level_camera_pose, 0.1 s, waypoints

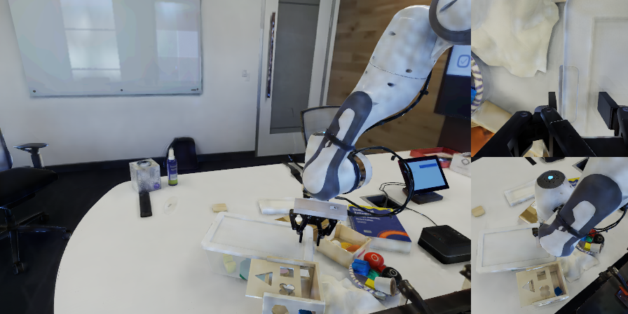R 244 545 728, 0 100 1, -97 0 25, 48. Camera 676, 1 36 93, 100 -3 0
R561636432500600501403500525048

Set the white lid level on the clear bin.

R561631432500600501403500525048
